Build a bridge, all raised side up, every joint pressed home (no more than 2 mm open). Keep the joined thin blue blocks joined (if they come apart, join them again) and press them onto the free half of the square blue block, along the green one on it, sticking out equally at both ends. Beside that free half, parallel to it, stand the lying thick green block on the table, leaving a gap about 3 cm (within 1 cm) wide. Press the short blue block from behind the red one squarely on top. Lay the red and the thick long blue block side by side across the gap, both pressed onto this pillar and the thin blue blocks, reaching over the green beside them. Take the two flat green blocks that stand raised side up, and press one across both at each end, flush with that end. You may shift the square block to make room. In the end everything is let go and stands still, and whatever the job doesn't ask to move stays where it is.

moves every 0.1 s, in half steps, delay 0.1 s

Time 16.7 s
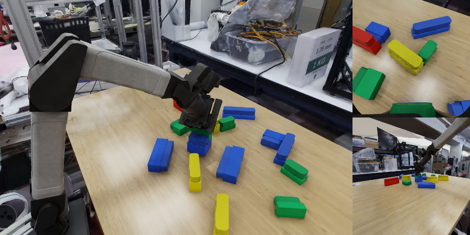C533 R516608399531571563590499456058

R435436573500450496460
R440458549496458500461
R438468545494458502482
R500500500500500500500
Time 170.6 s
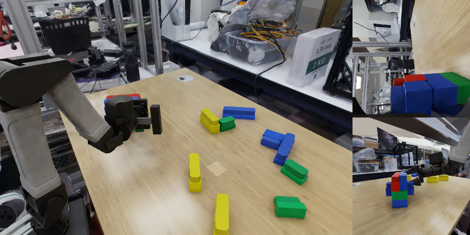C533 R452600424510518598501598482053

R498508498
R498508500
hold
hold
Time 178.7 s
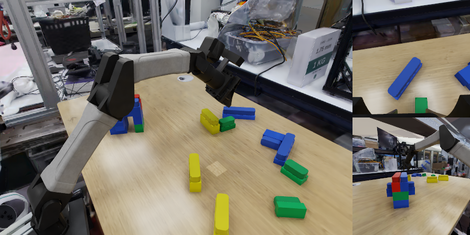C533 R542602427566566535543505410046

R505554472482506507500
R503552474484504507500
R503550476486504509500
R503550478488504509500
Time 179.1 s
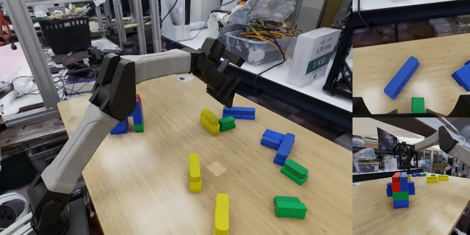C533 R542603426566567534543503410046

R503550480488506509500
R501546482490504506500
R499532486492504504500
R498512494
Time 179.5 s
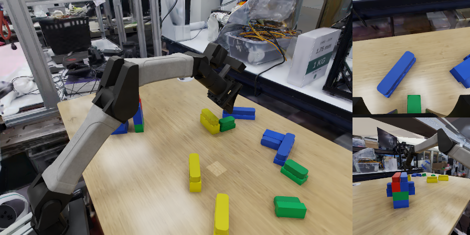C533 R543609424565570529541500409046

R498504498
R498502500
R496504500
R496502500
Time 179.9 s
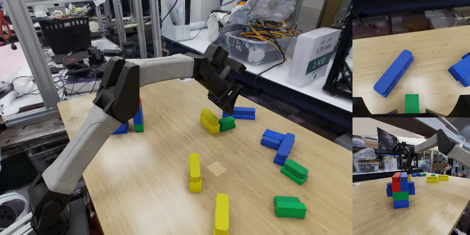C533 R543609423565570528540499409046

hold
R500492504
R502488506
R502488506
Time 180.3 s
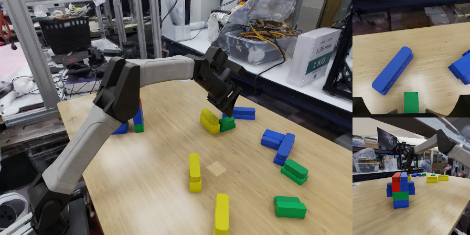C533 R542611423564572527540499409046

R502488506
R502488506
R502490506
R502490506
R502490504
R502490504
R502490502
R502490502
R502492502
R500492502
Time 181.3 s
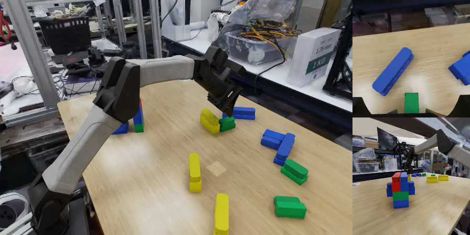C533 R543610423565571528540499409046

R504498502
R506504504
R508508504
R508516506
R508522506
R508528506
R508536504
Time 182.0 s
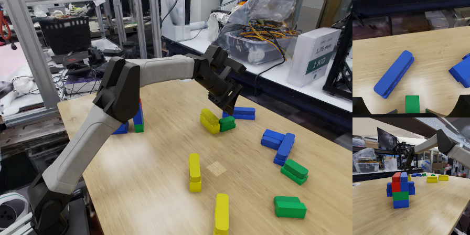C533 R543609424566569529540500408046

R508546504
R508558502496500506500
R508562500496500506500
R508562500496500506500
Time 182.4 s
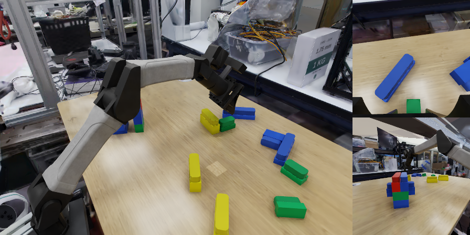C533 R545610425567568530540500408046

R508558500496500506500
R508560498496500506500
R508560498496500506500
R508558496496500506500
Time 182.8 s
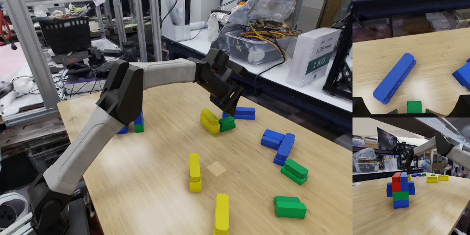C533 R546612426567568530540500408046

R508554496496500506500
R506550494496500506500
R504546494496500506500
R502544494496498506500
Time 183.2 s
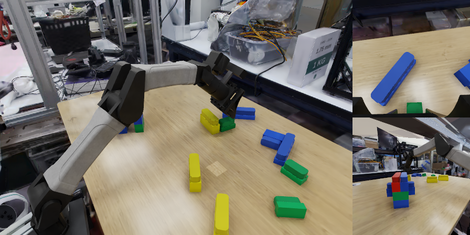C533 R546614426567568530540500408046

R502542494496498506500
R502544494494498508500
R500542492494500508500
R498532494494500506500
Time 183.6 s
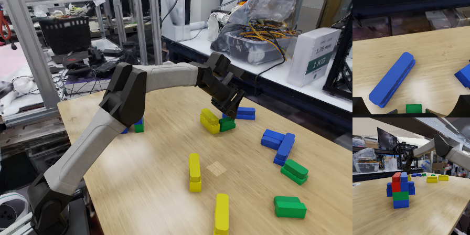C533 R547616426567568529540500408046

R492516494496498504500
R494500498
R496496498
R496496498
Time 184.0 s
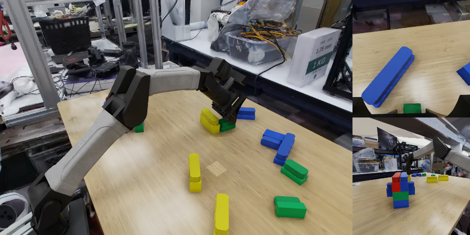C533 R547620425565570528540500408046

R496496498
R498492500
R500486500
R502484502
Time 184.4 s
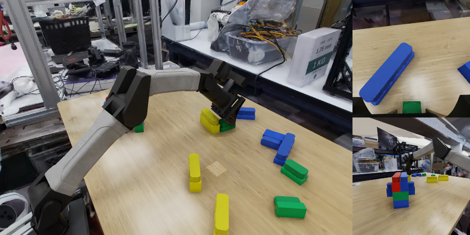C533 R546621425564571528541499409046

R502484502
R502482502
R502482502
R502484502
R502486504
R502492502
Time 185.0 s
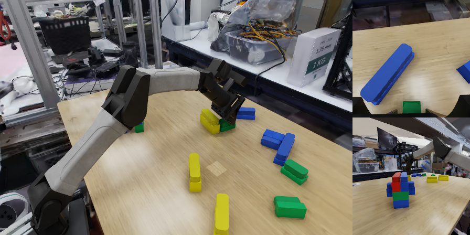C533 R546620425565571528541499409046

hold
hold
R500500502500500500460
R500500502500502500460
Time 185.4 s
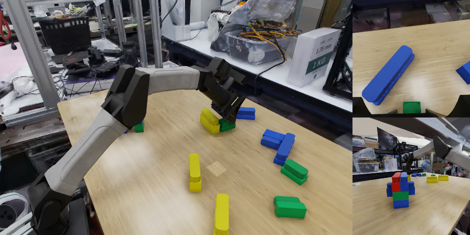C533 R546620425565571528541499409039

R500500502500502500468
R500500502500500500479
R500500502500500500479
R500500502500500500479
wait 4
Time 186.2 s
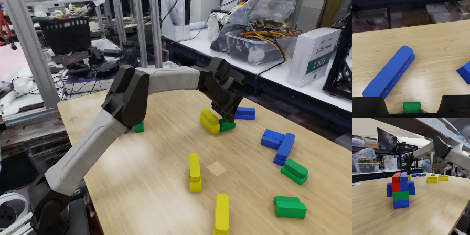C533 R546619425565571529541500409022

hold
R500504498
R498506498
R498506498
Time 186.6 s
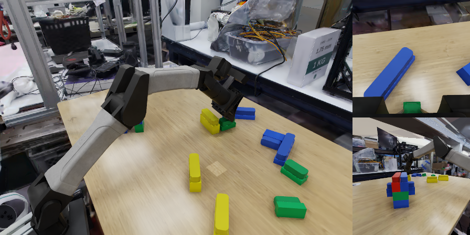C533 R547619425565570529541500409022

R498506498
R498506498
R498506498
R498506498
R500506498
R500506498
R500506500
R498506500
R498504500
R500504500
R500504500
R500504500
R500504500
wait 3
R500504500
R502478500504500498490
R502452504506500494490
R498414506510498490490
R494376510513496483490
R477340515515492481490
R479354513515492483490
R459354520513486485490
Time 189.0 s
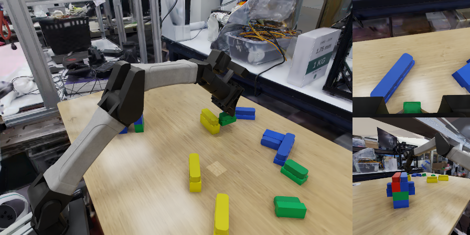C533 R546605425569565532541502409022

R429380525508478490490
R403398529502472496490
R381404530500468498490
R375398532502466496490
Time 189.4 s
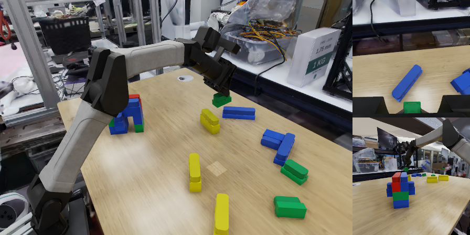C533 R538591429568561539548502412022

R371398522502464496490
R373402516502464496490
R384418508502466496490
R394434501500468496490
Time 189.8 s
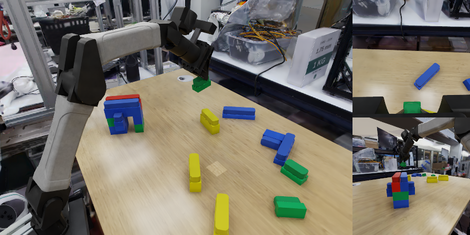C533 R518575434561559553564503423022

R402448499498470498490
R404456497498472498490
R400458497498470498490
R396460493500470498490
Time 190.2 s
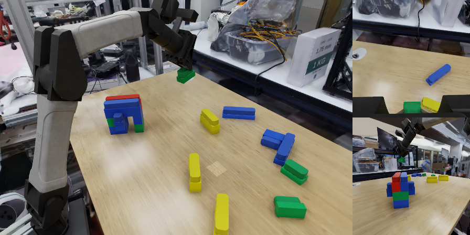C533 R506570435555559559572502431022

R395458491500468496490
R395460491502468496490
R397464491502468496490
R395472489500466496490
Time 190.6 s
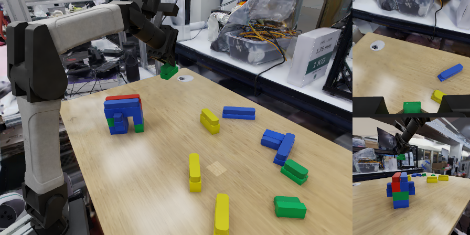C533 R491565435547559566581501442022

R395480489500466496490
R395484487498466498490
R395494485498464498490
R397498485498464498490
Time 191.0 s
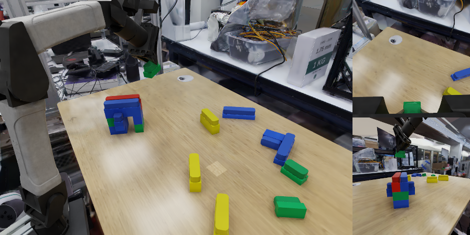C533 R476563434537559572589499455022

R397504483498464498490
R399510487498462498490
R401518489498462498490
R403522489498462498490
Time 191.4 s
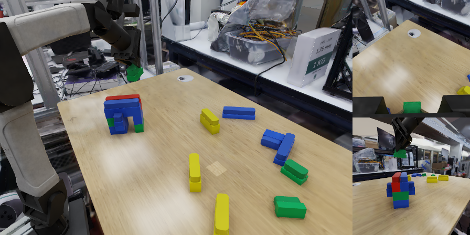C533 R459567432522562575596498473022

R410528492500462498490
R414530496500464498490
R422528498502466498490
R442514501504474498490
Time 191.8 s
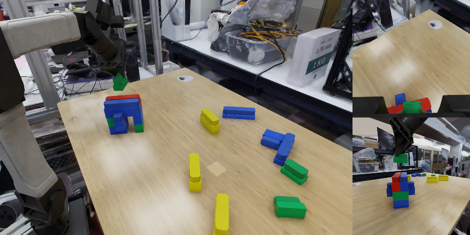C533 R446575430508567574599499490022

R454510500506478498490
R464506502506482498490
R464508502506482498490
R466508500504484500490
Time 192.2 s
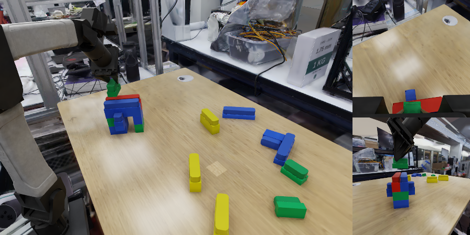C533 R441579430502569573600499498022

R470506499506486500490
R474504499506488500490
R476504501506488500490
R476500501506488500490
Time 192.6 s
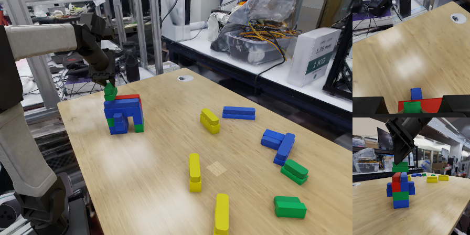C533 R438582430499570572600499502022

R476500501506488500490
R476502501504490500490
R480500499504490500490
R486498501506492500490
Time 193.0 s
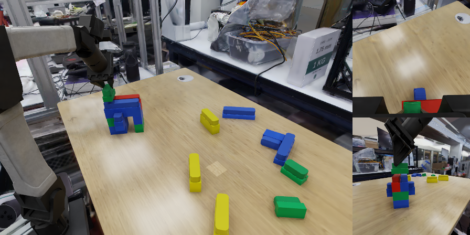C533 R436583430497570572600499505022

R490498498506494500490
R490498498504494500490
R490494498504494500490
R492492500506496500490
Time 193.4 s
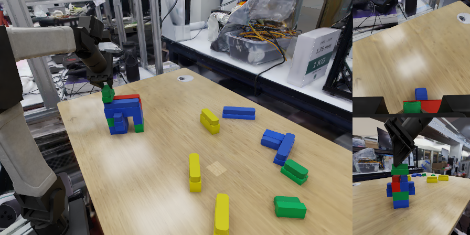C533 R435584430496570572600499506022

R492492500506496500490
R494492498
R496490500
R498492502
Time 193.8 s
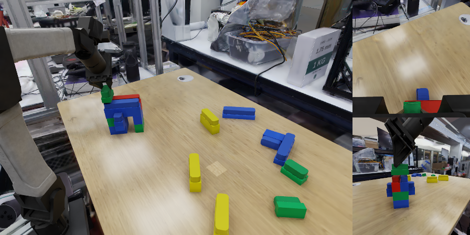C533 R434583430495568573600499508022

hold
hold
hold
hold
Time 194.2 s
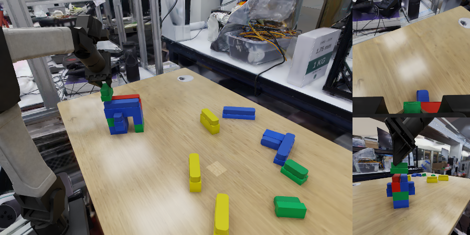C533 R434582430495568574600499508022

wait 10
R500508500496502498490
R500514500
R500520502494502498490
R504526502494504498490
R506528504492504498490
R506530506492504500490
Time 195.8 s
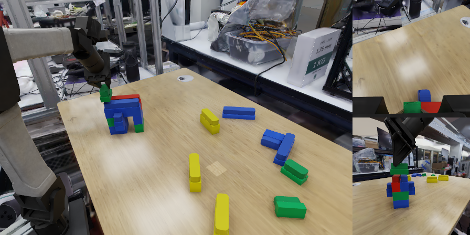C533 R433583430494568573600499509022

R506532508492504500490
R506532508492504500490
R506530506492504500490
R506530506496502498490
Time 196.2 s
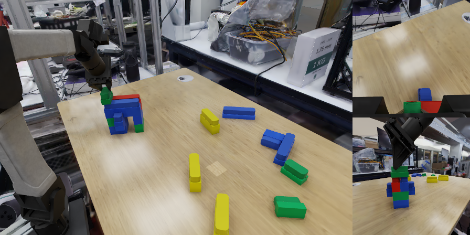C533 R433586430494570571600499509022

R506530504
R506530504502502498490
R502530500
R502524498
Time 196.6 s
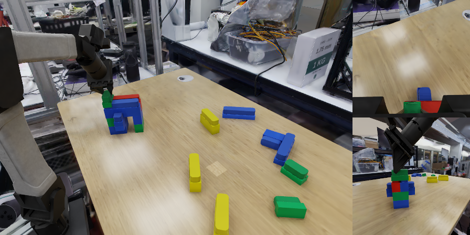C533 R434590430495570571600499508022

R502512500
R502514498
R502518496
R502520496
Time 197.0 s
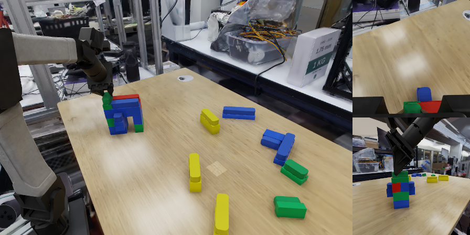C533 R434591430495569572600498508022

R502520496
R502514498494502500490
R502508500494502500490
R504502502494502500490
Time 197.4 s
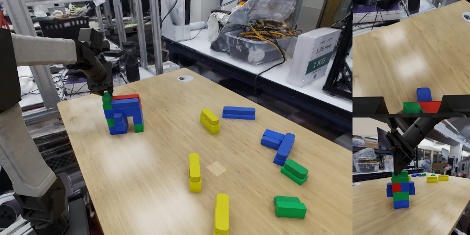C533 R434591430495568573600498508022

R504498504494502500490
R502498504494502500490
R502498504
R504498504
R504498504
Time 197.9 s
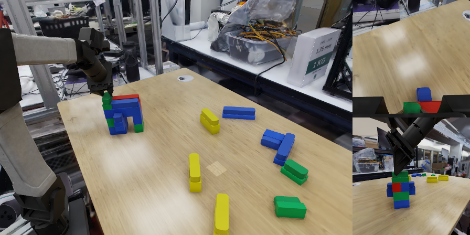C533 R434591430495569572600498508022

R504498504
R504498504
R504498504
R504498504
R502498504
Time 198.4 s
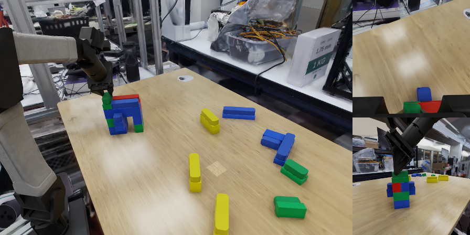C533 R434591430495571571600499508022

R502498504
R502498504
R502498504
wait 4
R500498502502502500538
R500498502502502500538
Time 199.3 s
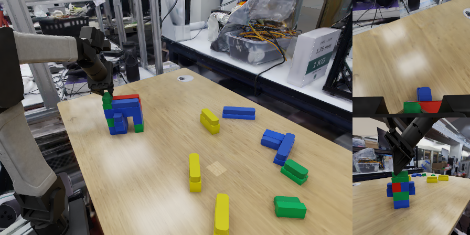C533 R434591430495571570600499508024

R500498502502500500535
R498500502502500502514
hold
hold
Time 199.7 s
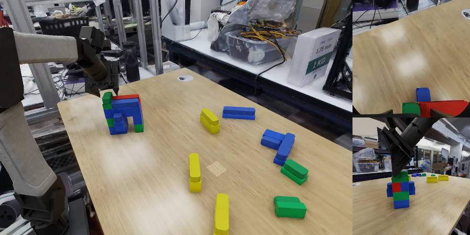C533 R434591431496570571600498507060

hold
R498504496
R498504496
R498504496
R500504496
R500504496
R498504496
R498504496
R498504496
hold
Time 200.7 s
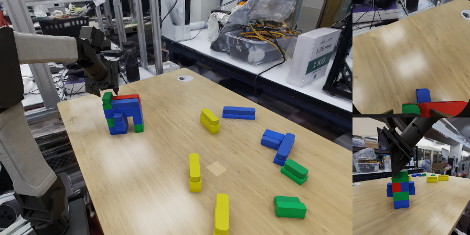C533 R434591431496570571600498507059

hold
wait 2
R500482498
R502468496498500500500
R503450484494498500460
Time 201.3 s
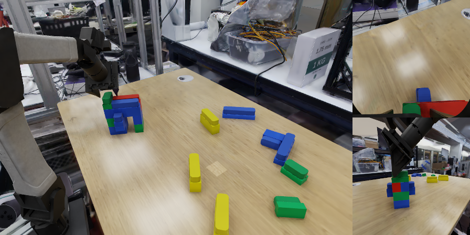C533 R434591430496571570600499507059

R505432476490496498460
R505450472490494498460
R502480468488494499476
R504508462486494499500
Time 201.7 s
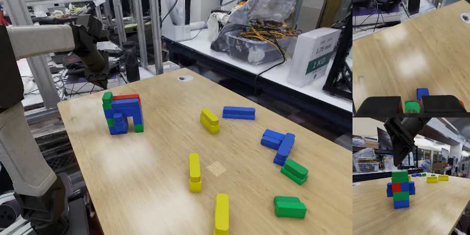C533 R434583429495571570600499508001

R506512464488496499500
R509510470490496498500
R509508470492496498500
R507504474494496498500
